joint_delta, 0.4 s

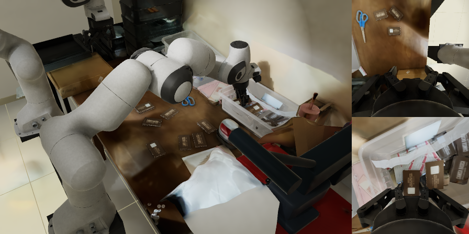R joints 6 56 6 -69 -10 138 -11, 810 -170 81, 25 2 -97, -32 -94 -10, 46. L joints 0 -40 0 -154 0 112 44, 324 303 295, -3 0 -100, -100 -1 3, 85. Camera -43 -869 886, 42 63 -65, 83 -56 0

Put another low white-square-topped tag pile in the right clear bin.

R500508501520488497501460
